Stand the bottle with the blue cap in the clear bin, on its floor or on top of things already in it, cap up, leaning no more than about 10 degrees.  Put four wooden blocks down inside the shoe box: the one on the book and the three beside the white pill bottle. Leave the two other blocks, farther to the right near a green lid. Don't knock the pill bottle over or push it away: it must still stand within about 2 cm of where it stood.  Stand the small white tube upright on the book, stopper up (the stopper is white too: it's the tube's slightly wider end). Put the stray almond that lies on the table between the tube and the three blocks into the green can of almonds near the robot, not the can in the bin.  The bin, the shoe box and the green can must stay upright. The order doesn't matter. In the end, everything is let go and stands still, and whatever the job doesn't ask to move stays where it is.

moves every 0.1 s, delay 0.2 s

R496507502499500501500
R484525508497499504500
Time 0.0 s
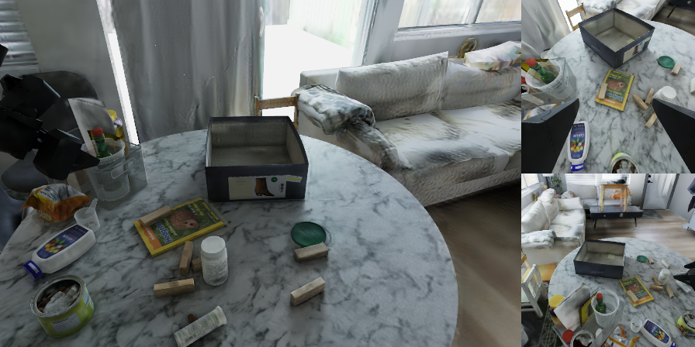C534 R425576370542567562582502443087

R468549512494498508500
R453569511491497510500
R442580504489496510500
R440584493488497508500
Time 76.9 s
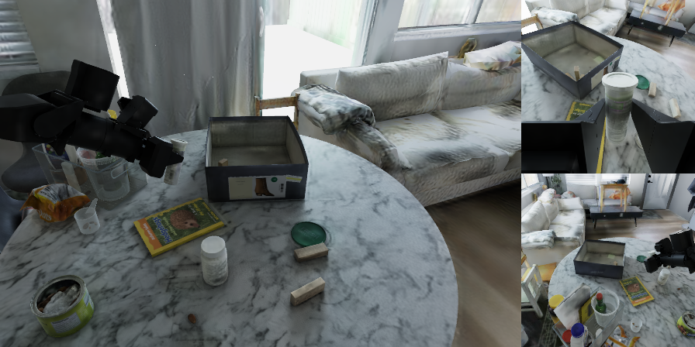C534 R459588393570553549564486424024

hold
hold
hold
R500501501
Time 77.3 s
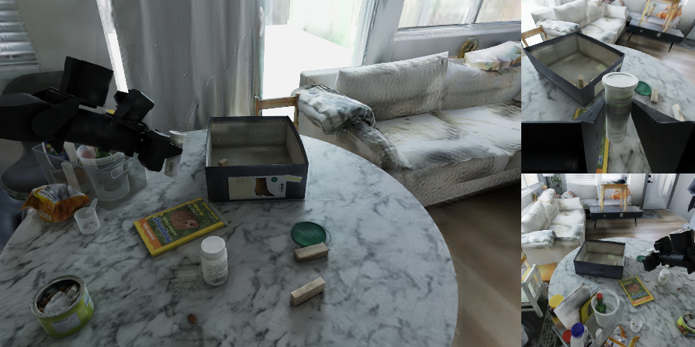C534 R459587394570551550564487424024

R501505504502500500490
R503509508503500499490
R504514512503499498490
R504519515503499497490
R504522517505499497490
R503525518506499497490
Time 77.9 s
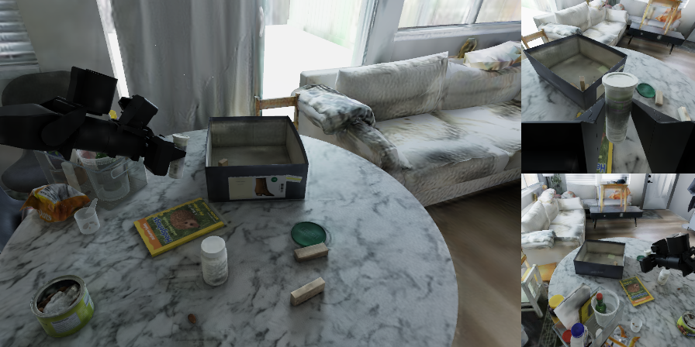C534 R460592398571547553564489424024

R503526517506498497490
R501529516506498497490
R499529514506498496490
R496530513507498496490
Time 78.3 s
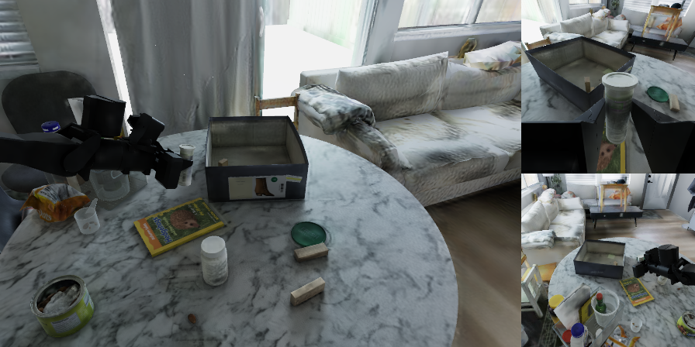C534 R461602405571540558565492425024

R495528510507498496490
R494528507507498496490
R493525505507498496490
R492523502506498497490
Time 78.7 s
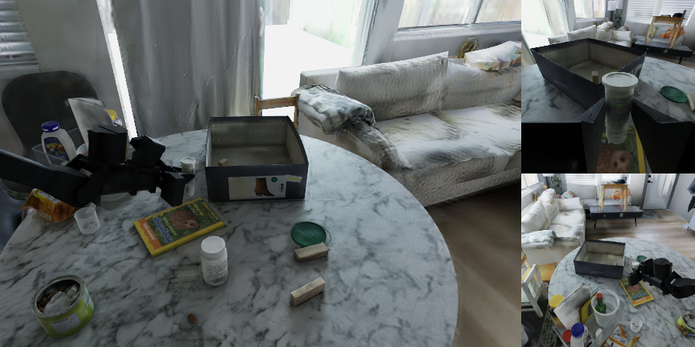C534 R459614409572530563567495426024

R491520501506498497490
R491517499505498498490
R492515497504499498490
R493512497503499498490
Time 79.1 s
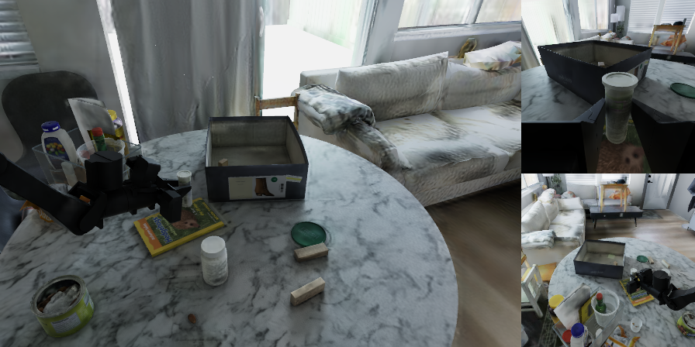C534 R456622409571521567569499428024

R495508498503499498490
R497504499
R498502499
R499501499
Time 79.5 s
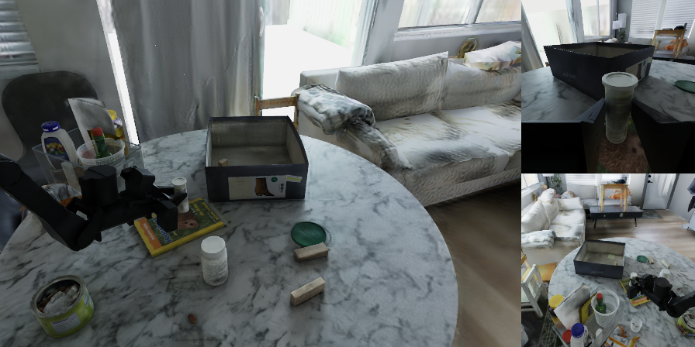C534 R454625409570517569570500428024

hold
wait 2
R501505500
R500514500
R500516501
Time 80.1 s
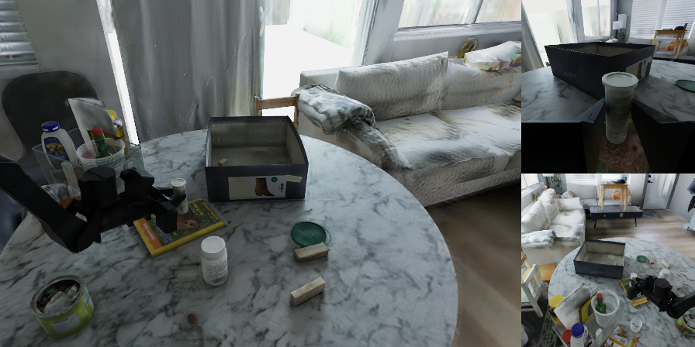C534 R453626408570517569570500429024

R500509500
R500502500
hold
hold
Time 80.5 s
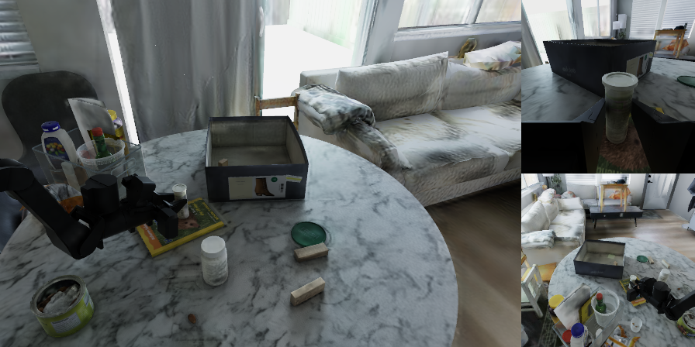C534 R453630409570517569570500429024

hold
R500500500500500500524
R500500500500500500524
R500500500500500500517
hold
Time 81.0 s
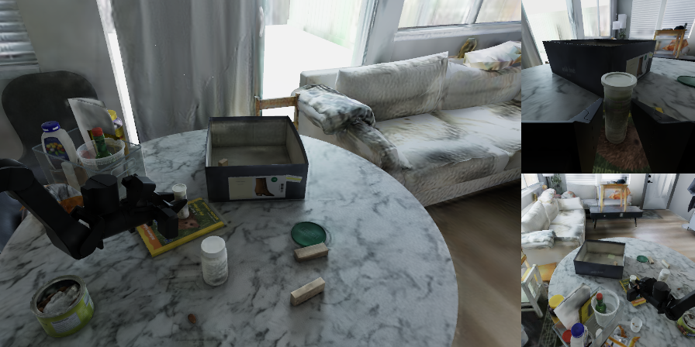C534 R453630408570517569570500429049

R493491491
R486484483
R484478476499500508500
R486474473498501515500
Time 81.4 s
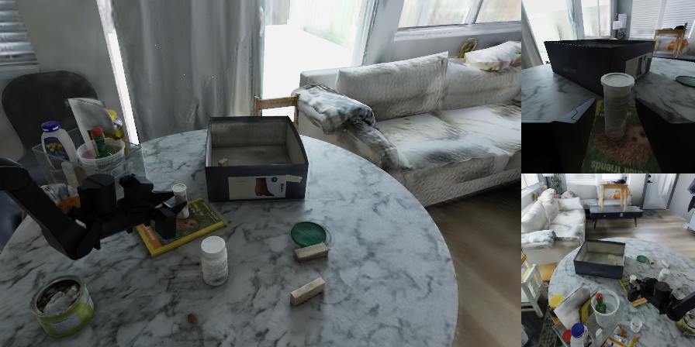C534 R452628406570517569570500429046

R490474472498503519500
R491476474498503520500
R493476475498505520500
R495476475498506520500
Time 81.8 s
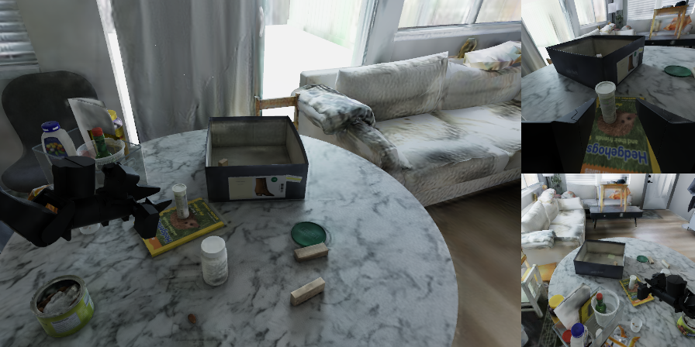C534 R447618396568532566567512426046

R496476476498507519500
R496476476498508518500
R496477477499509518500
R497477476499510518500
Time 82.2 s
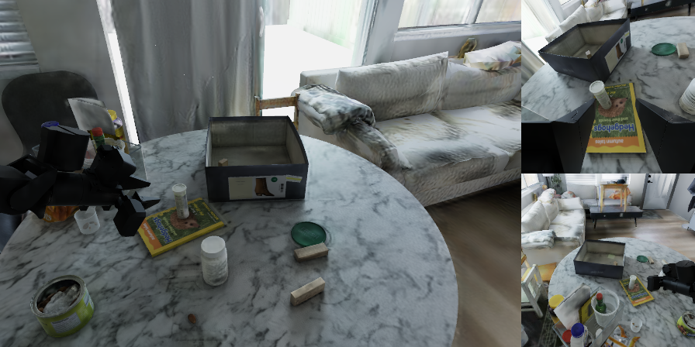C534 R446608386562552559554526420046

R497477476498510518500
R496478477498510518500
R496481480499509514500
R496485484499508511500
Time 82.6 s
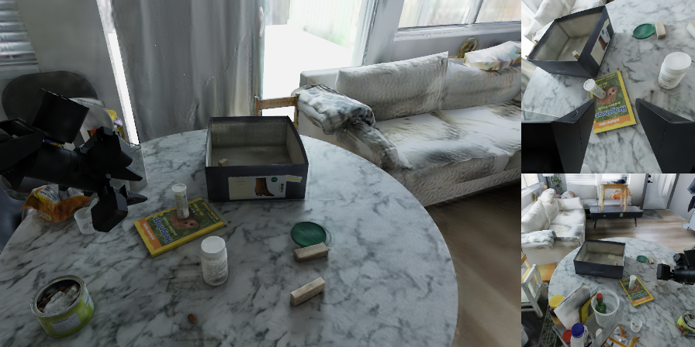C534 R445599376555568548535534413046

R497491492499504506500
R499496498
hold
hold
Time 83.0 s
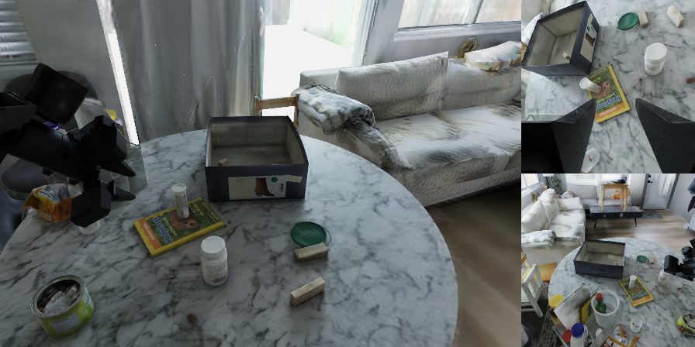C534 R444594371550576542521536409046

R503502499500502502500
R512512494500508507500
R523524488499516514500
R533536480498525521500
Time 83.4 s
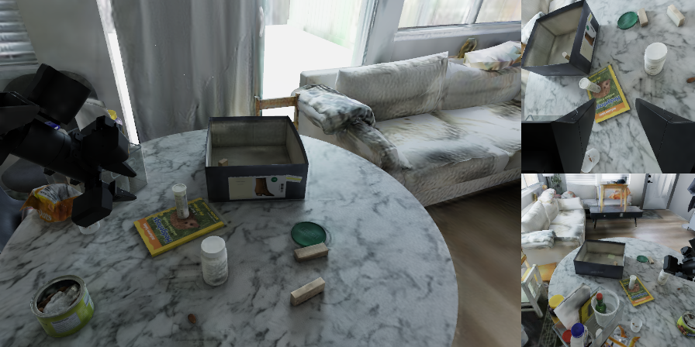C534 R446595370548578540517536408046

R537545473497532525500
R538552466497536527500
R536554460497539527500
R532555455497540526500
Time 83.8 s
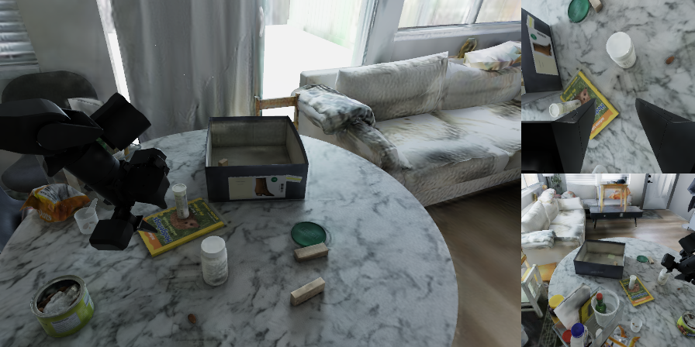C534 R458610362536591521474532409046

R524551455496539524500
R517543460496534520500
R511532469497526515500
R505519481499516509500
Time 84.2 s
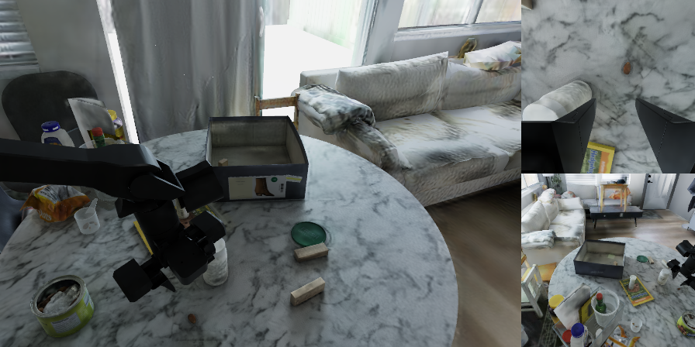C534 R471633342506600501420506441046

R502508493500506504500
hold
hold
hold
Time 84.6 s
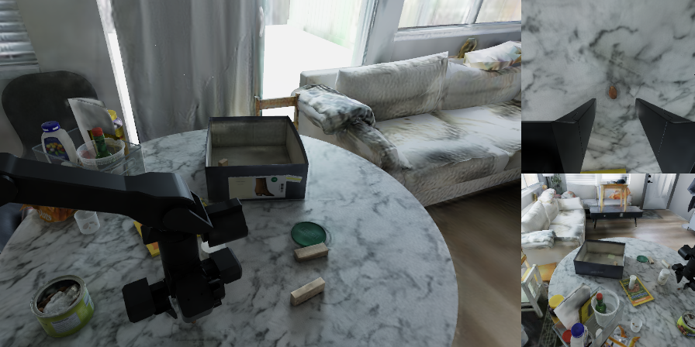C534 R472638337498600499412498452046

hold
R501507501
R501522501500501500500
R501527501
R500517500
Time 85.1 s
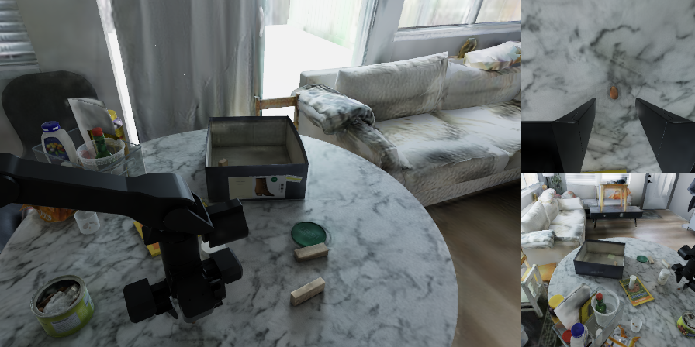C534 R472640337498600499412498452046

R500504500
hold
hold
hold
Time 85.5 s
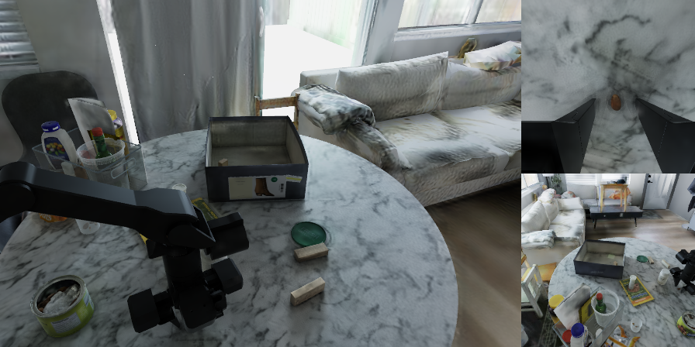C534 R472645337498600499412498453046

R500500500500501500460
R500500500500501500460
R500500500500500500475
hold
hold
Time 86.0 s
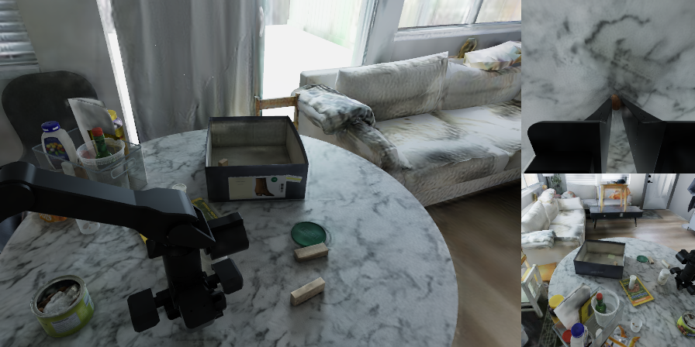C534 R472645337498600499412498453009

hold
hold
R499488500
R497476500
R490463500
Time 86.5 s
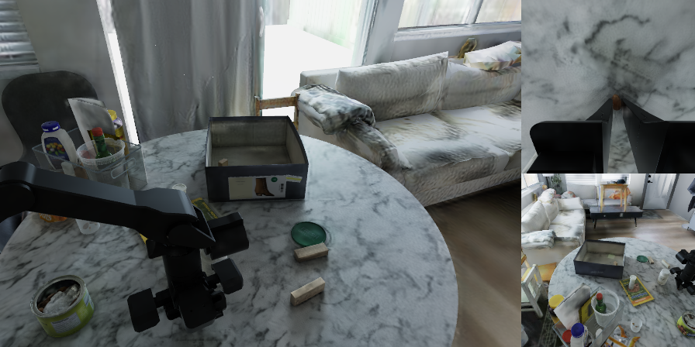C534 R472644337498600500412498453008

R483458500500498500500
R476458500500497500500
R472460501500496500500
R468463501500495500500
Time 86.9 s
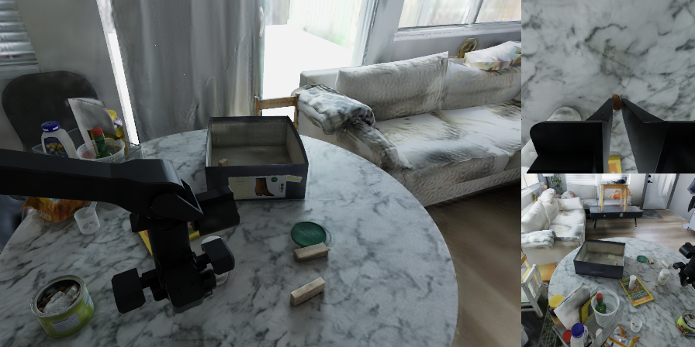C534 R467631337498600499412498452008

R466464500500495500500
R472470500500496500500
R478475500500497500500
R489486500
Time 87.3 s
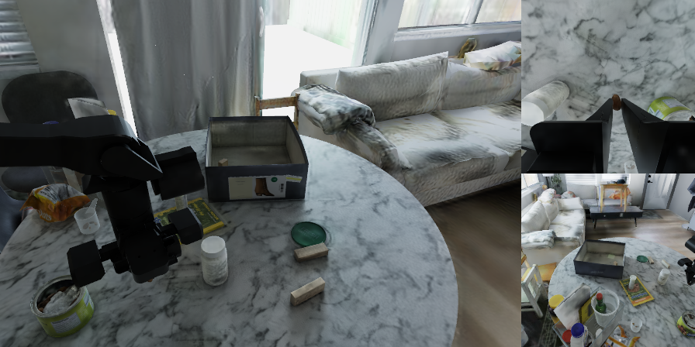C534 R454614337498600499416498446008

R496495500
hold
hold
hold
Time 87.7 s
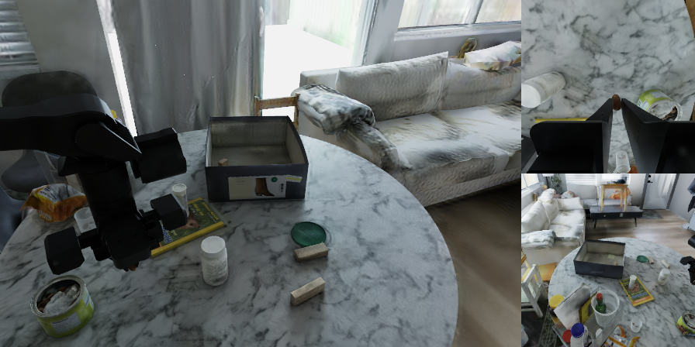C534 R451610337498600499417498445008

hold
R498501501500499500500
R490505503500497500500
R480510507500494500500
R470515509500492500500
R463518508500490500500
R458523506499489500500
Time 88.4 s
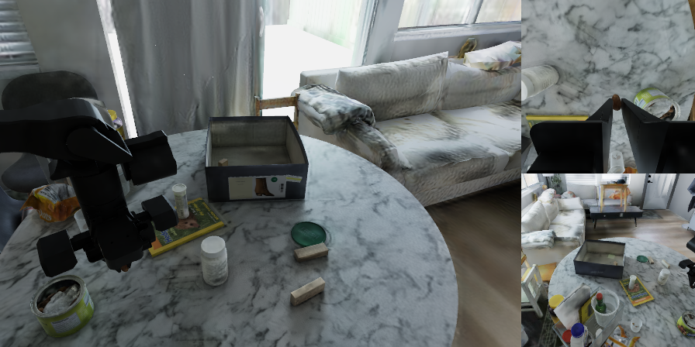C534 R444614340498600499421498439008

R456525503500489500500
R456526499500489500500
R460525496500490500500
R466522495500491500500
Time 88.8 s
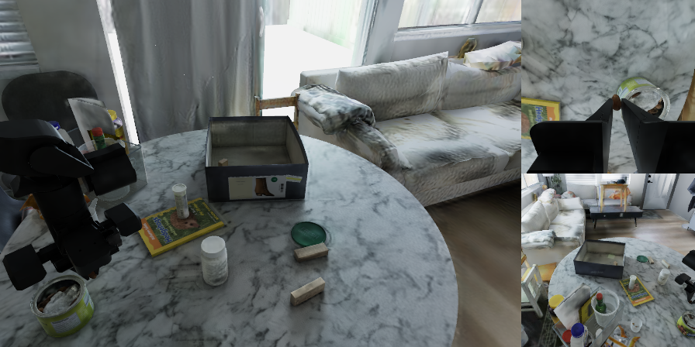C534 R429622341498600499430498429008

R473518494500493500500
R483511496500496500500
R493504498
hold
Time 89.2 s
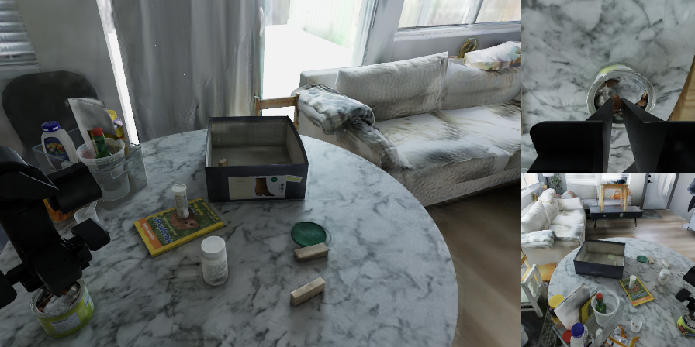C534 R416630339498600499439498421008

hold
hold
hold
R500500500500500500539
R501500500500500500539
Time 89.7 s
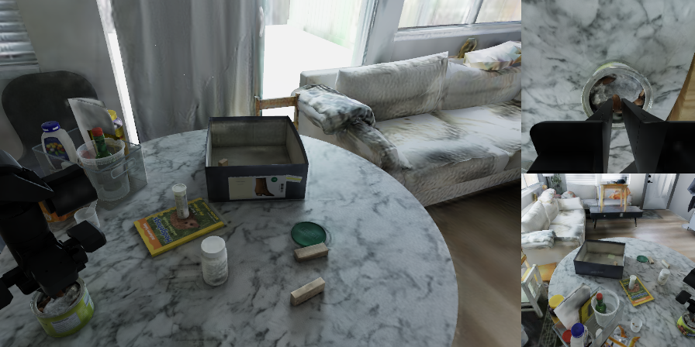C534 R415630338499600499439498421008

R500500500500500500528
R500499500500500500506
R500494500
R500489500
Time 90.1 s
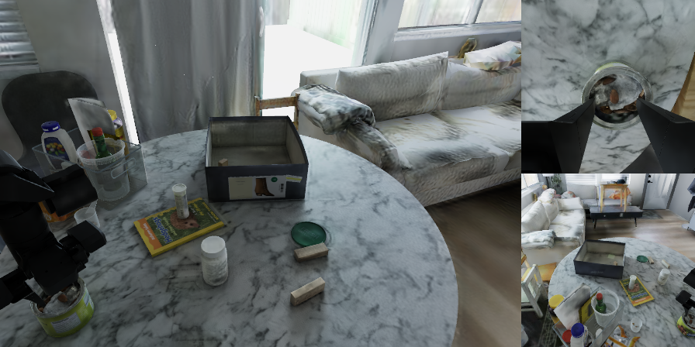C534 R415630338499600499438498421048

R500477500
R500469500
R500460500
R500457499
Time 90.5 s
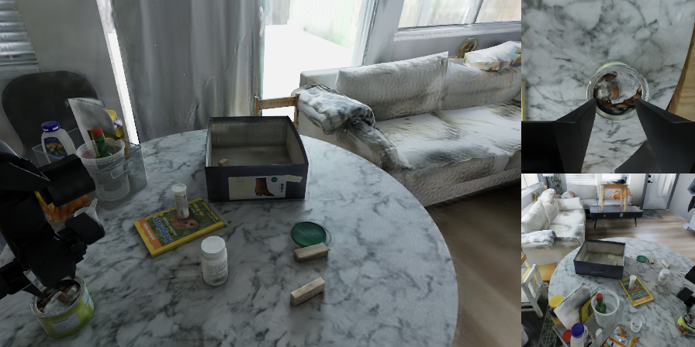C534 R416622339499600499438498421046

R500473500
R499491500
hold
hold
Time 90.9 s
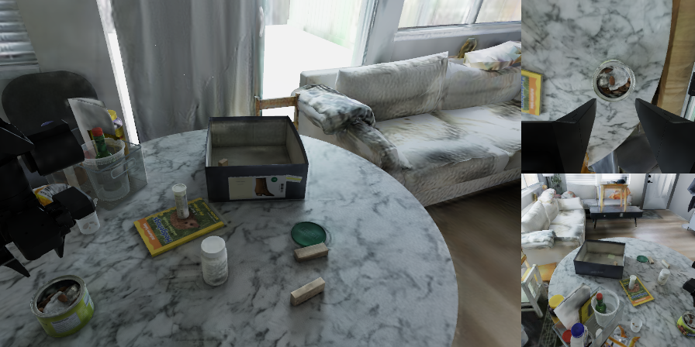C534 R415611339499600499438498421046

hold
hold
hold
hold
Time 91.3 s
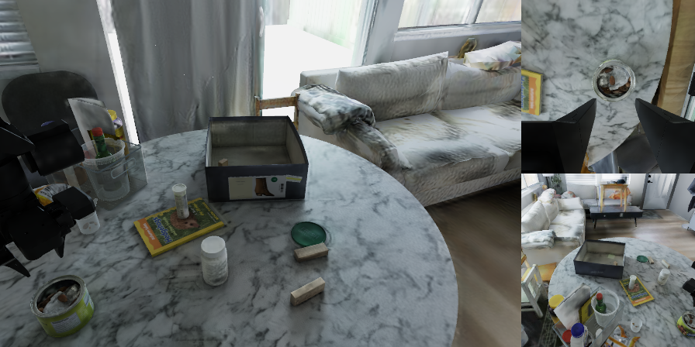C534 R415611339499600499438498421046

hold
hold
hold
hold
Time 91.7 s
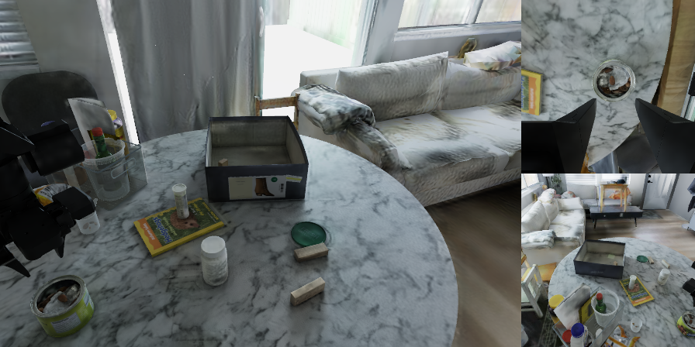C534 R415611339499600499438498421046

hold
hold
hold
hold
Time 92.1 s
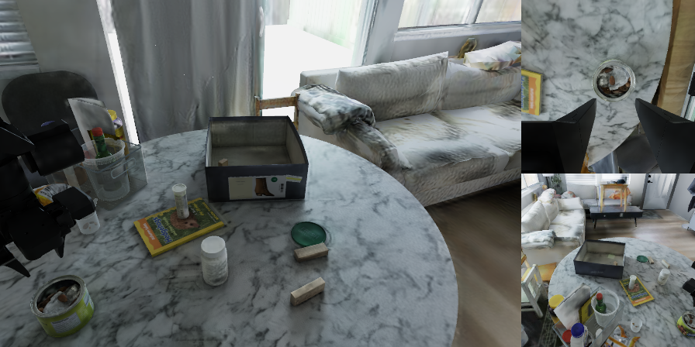C534 R415611339499600499438498421046

done
